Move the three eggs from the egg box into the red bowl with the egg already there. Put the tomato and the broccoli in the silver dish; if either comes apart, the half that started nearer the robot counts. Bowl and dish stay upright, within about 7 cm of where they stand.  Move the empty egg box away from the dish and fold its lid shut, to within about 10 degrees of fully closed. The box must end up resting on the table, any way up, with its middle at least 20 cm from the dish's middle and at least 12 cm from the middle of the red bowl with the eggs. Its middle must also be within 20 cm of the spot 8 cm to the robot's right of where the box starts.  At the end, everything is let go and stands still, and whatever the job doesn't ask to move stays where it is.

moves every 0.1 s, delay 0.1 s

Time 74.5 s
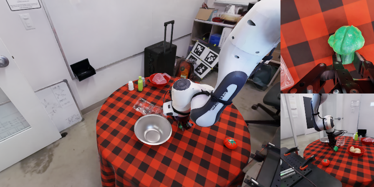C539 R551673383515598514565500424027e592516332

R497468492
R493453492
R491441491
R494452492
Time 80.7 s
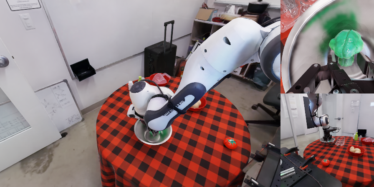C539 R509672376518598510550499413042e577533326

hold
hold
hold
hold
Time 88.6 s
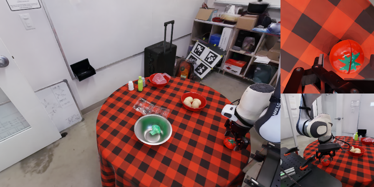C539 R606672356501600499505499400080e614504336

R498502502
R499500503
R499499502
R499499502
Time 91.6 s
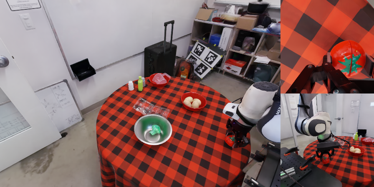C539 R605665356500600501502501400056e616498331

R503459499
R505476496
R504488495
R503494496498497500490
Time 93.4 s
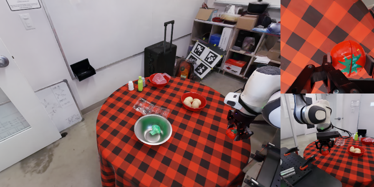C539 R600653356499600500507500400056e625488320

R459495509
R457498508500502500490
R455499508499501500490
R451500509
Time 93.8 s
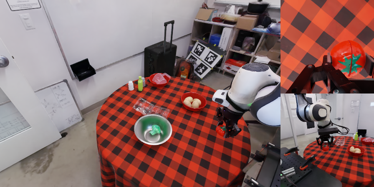C539 R587650359500600501509501400056e621487318

R457502507
R455505507499502500490
R453507506
R448508507499502500490
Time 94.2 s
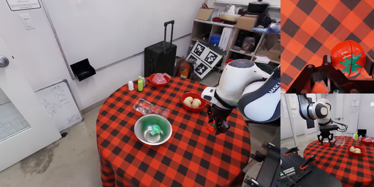C539 R576647361500600501511501401056e618488317

R455509505
R453509505
R451509506498502500490
R446509507
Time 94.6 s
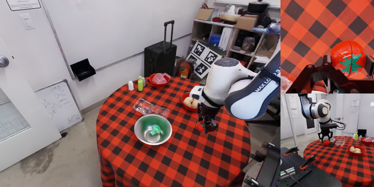C539 R566647362500600502513502401056e615489318

R454510505
R452511505498502500490
R451511505
R446511505498502500490
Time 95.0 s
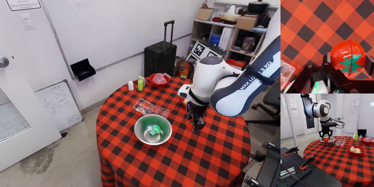C539 R552645365500600502515502401056e610492319

R453511504
R452512503498502500490
R450512504
R445512505498502500490
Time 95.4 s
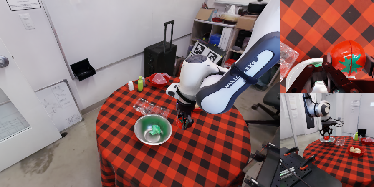C539 R542644366500600502516502401056e606495320

R453513503498502500490
R451515503497502500490
R450518503497502500490
R445519504497501500490
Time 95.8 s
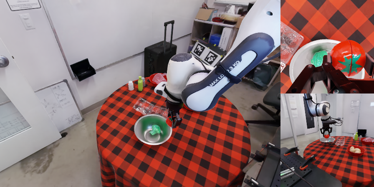C539 R530644368500600502518502402056e601499322

R452519502
R452527502
R452533502498502500490
R449539502498501500490
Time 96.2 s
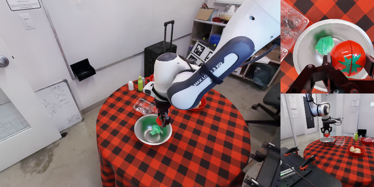C539 R518644370500600502520502402056e596504324

R457537501
R464545501
R472549501499502500490
R477551501
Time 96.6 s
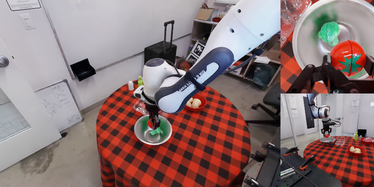C539 R508651371499600501522501402056e590513326

R480549502499501500490
R481544502
R484539502
R487535501
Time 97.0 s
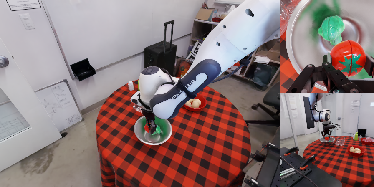C539 R504660371500600499521499402056e586521329

R490532500
R491530499
R492529499
R492528499
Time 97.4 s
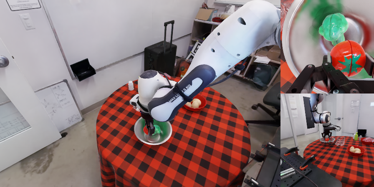C539 R504664371500600499521499402056e585524330

R493529499
R493526499
R493523499
R493521499
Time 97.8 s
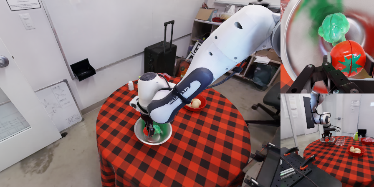C539 R503666371500600498521498402056e584527330

R493519499
R494517498
R497514498501501500515
R501511500500502499515
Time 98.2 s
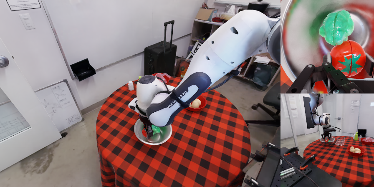C539 R501670371500600500522500403056e582529330

R501505501500502500515
R499498501500502500510
R498494500
R499493499
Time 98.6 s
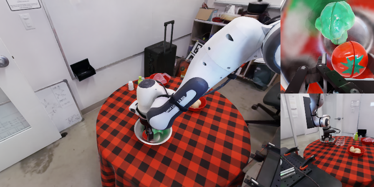C539 R502672372500600501521501402071e581531330

R500495497
R502496497
R503496497
R503496497
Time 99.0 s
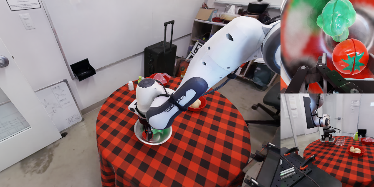C539 R501672372499600501520501402071e581531329

R503497497
R504498497
R504499497
R504499497
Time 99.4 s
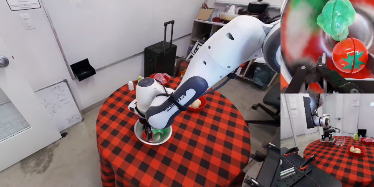C539 R501671372500600501520501402071e581531329

R503499498
R502499498
hold
hold
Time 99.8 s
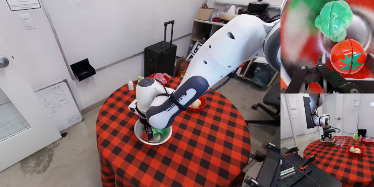C539 R502671371500600500520500402071e581530329

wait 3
R500491501
R500481501
R504466506500502503500
R509455511500505505500
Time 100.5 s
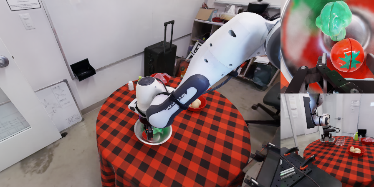C539 R501668372500600501520501402071e583527329

R515456516500510509492
R519461521501513512492
R523472524502516515488
R525481526502518516495
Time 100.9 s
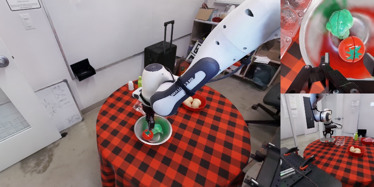C539 R505656378492600502510503401062e588519329

R526488529502518517490
R527491532502518517495
R519493523501513513495
R518494525501513513494
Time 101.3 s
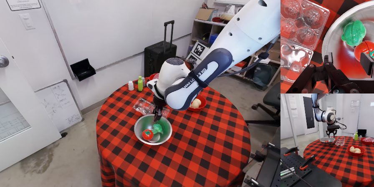C539 R514653389477597507489504401052e597514334

R517494528502514514495
R512495523502511511495
R514497525502512512495
R512498525503513513495
